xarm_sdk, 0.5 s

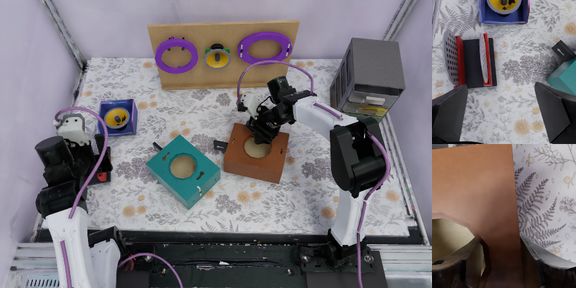R 376 -106 66, 16 54 -83, 94 -35 -5, 38. L 230 365 206, 83 11 -54, 13 -99 0, 80. Camera -173 12 972, 50 2 -87, 1 -100 -2
right.set_servo_cartesian([375.5, -105.8, 65.7, -176.5, -34.1, 67.6])
right.set_gripper_position(370)
left.set_servo_cartesian([229.8, 364.9, 205.9, -179.9, -57.3, 7.6])
left.set_gripper_position(772)

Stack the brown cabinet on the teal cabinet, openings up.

right.set_servo_cartesian([384.7, -101.8, 108.8, -179.6, -36.6, 69.4])
right.set_gripper_position(2)
left.set_servo_cartesian([229.8, 364.9, 205.9, -180.0, -57.3, 7.6])
